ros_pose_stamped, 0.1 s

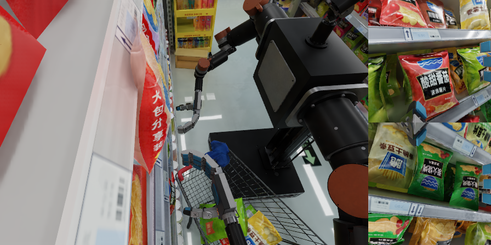R 456 -186 -380, 99 -10 -9, -13 -93 -33, 139, tips -101 -35 149, -161 -197 129, -134 -218 126, -104 -235 124. L 461 360 -132, 100 1 -6, 3 -93 37, 141, tips -104 37 147, -155 202 129, -126 220 127, -92 230 129. Camera 484 542 583, -5 -56 -83, -100 9 0
right_pose: {position: {x: 0.4555, y: -0.1858, z: -0.3803}, orientation: {x: -0.721, y: 0.162, z: -0.669, w: 0.079}}
right_gripper: {position: 0.1388}
right_thumb: {thumb_x: -0.1013, thumb_y: -0.0352, thumb_z: 0.1492}
right_index: {index_x: -0.1614, index_y: -0.1973, index_z: 0.1292}
right_middle: {middle_x: -0.1339, middle_y: -0.2178, middle_z: 0.1257}
right_ring: {ring_x: -0.1040, ring_y: -0.2349, ring_z: 0.1241}
left_pose: {position: {x: 0.4613, y: 0.3596, z: -0.1318}, orientation: {x: 0.712, y: 0.143, z: 0.675, w: 0.127}}
left_gripper: {position: 0.1406}
left_thumb: {thumb_x: -0.1041, thumb_y: 0.0372, thumb_z: 0.1468}
left_index: {index_x: -0.1553, index_y: 0.2022, index_z: 0.1287}
left_middle: {middle_x: -0.1256, middle_y: 0.2196, middle_z: 0.1274}
left_ring: {ring_x: -0.0920, ring_y: 0.2300, ring_z: 0.1293}

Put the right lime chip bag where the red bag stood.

right_pose: {position: {x: 0.4555, y: -0.1859, z: -0.3802}, orientation: {x: -0.721, y: 0.163, z: -0.669, w: 0.079}}
right_gripper: {position: 0.1400}
right_thumb: {thumb_x: -0.1012, thumb_y: -0.0360, thumb_z: 0.1490}
right_index: {index_x: -0.1614, index_y: -0.1972, index_z: 0.1293}
right_middle: {middle_x: -0.1338, middle_y: -0.2176, middle_z: 0.1258}
right_ring: {ring_x: -0.1037, ring_y: -0.2344, ring_z: 0.1244}
left_pose: {position: {x: 0.4674, y: 0.3406, z: -0.1403}, orientation: {x: 0.716, y: 0.152, z: 0.670, w: 0.123}}
left_gripper: {position: 0.1425}
left_thumb: {thumb_x: -0.1035, thumb_y: 0.0380, thumb_z: 0.1466}
left_index: {index_x: -0.1548, index_y: 0.2013, index_z: 0.1293}
left_middle: {middle_x: -0.1251, middle_y: 0.2188, middle_z: 0.1279}
left_ring: {ring_x: -0.0916, ring_y: 0.2292, ring_z: 0.1297}
